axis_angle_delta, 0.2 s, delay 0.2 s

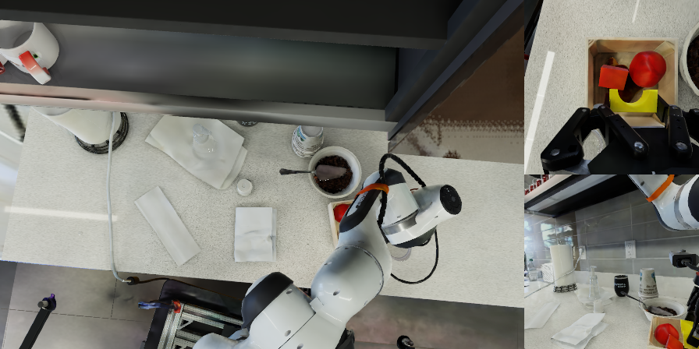R 448 -224 69, -14 32 -94, 92 40 0, 62. Camera 232 20 1462, 19 5 -98, 27 -96 0

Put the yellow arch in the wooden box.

position: 0.5 -0.5 -2.1; rotation: -0.42 -0.55 0.72 1.0; gripper: 2.2
